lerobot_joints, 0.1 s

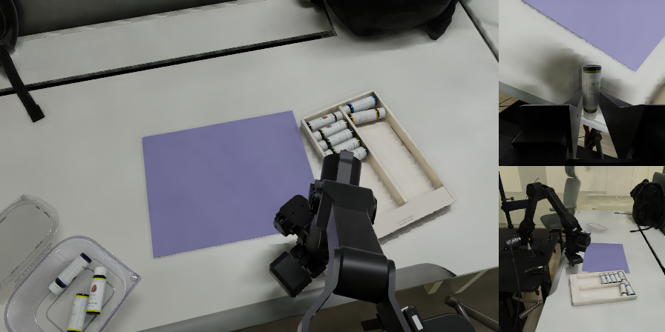R joints -27 118 67 -40 0 -54, 304 -153 18, -1 1 -100, 45 -89 -1, 19. Camera 152 3 747, 44 -10 -89, -24 -97 -1
{"j1.pos": -26.5, "j2.pos": 117.6, "j3.pos": 67.0, "j4.pos": -40.4, "j5.pos": 0.0, "j6.pos": -53.5, "grip.pos": 22}

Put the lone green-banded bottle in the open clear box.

{"j1.pos": -25.0, "j2.pos": 112.2, "j3.pos": 69.6, "j4.pos": -48.5, "j5.pos": -0.2, "j6.pos": -45.9, "grip.pos": 15}
